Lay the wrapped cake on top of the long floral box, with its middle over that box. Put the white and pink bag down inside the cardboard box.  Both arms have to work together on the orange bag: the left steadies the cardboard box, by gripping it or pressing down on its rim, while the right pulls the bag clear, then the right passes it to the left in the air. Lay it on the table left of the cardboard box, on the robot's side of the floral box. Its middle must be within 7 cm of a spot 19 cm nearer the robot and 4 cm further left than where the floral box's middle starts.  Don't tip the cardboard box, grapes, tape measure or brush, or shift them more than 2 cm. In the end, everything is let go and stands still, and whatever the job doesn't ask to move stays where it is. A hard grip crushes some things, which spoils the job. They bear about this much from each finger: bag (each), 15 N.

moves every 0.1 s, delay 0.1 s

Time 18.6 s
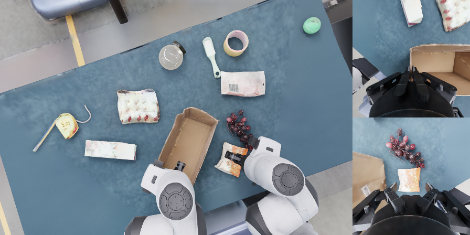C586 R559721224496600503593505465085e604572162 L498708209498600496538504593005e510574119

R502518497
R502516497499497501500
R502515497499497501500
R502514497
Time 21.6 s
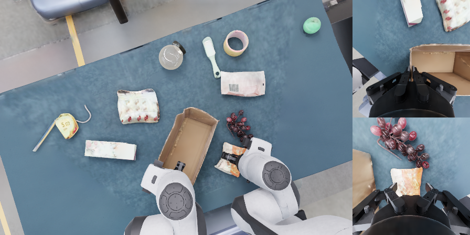C586 R559735222497600502594504467085e589576176 L498708209498600496538504593005e510574119

R498506502
R499505503
R501505504
R501504504
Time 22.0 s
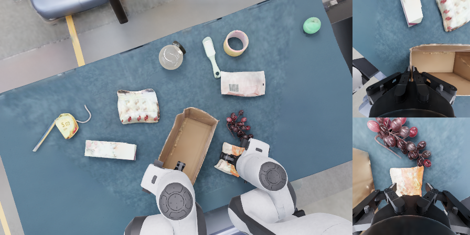C586 R558737222497600502594504466085e587577177 L498708209498600496538504593005e510574119

R502503504
R502503504
R502502504
R502501504
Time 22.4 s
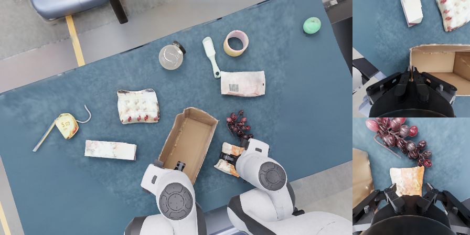C586 R558738222497600502594504466085e586578178 L498708209498600496538504593005e510574119

R502501504
R502501504
R501501503
hold
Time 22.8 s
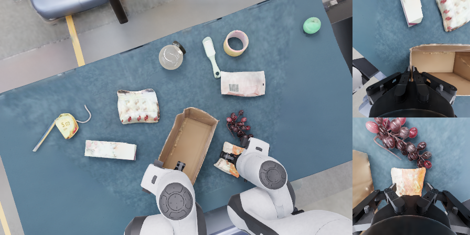C586 R558738223497600502594504466085e586578179 L498708209498600496538504593005e510574119

hold
hold
hold
hold
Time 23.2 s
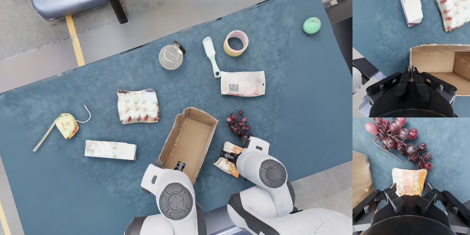C586 R559738223497600502594504466085e586578180 L498708209498600496538504593005e510574119

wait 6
R499499500501501504500
R497498502502503508500
R493497504504503510500
R492497508505502510500
R489497509506502510500
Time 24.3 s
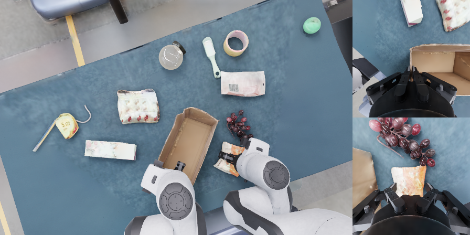C586 R556738222490599503593510465085e589579182 L498708209498600496538504593005e510574119

R487498509505502510500
R485499510505502509500
R485500510505502509500
R485500510505501509500
